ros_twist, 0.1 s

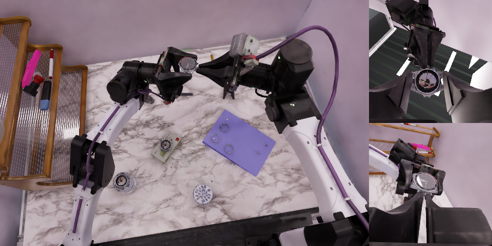R 423 -80 396, 32 95 1, 90 -31 30, 5. L 434 -51 380, -30 -93 19, 95 -31 -5, 50. Camera 74 -24 891, 39 -1 -92, -6 -100 -1

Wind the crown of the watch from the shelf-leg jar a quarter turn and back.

right_twist: {linear: {x: 0.000, y: 0.000, z: 0.000}, angular: {x: 0.00, y: 0.00, z: 0.00}}
right_gripper: {position: 0.000}
left_twist: {linear: {x: 0.000, y: 0.000, z: 0.000}, angular: {x: 0.00, y: 0.00, z: 0.00}}
left_gripper: {position: 0.008}
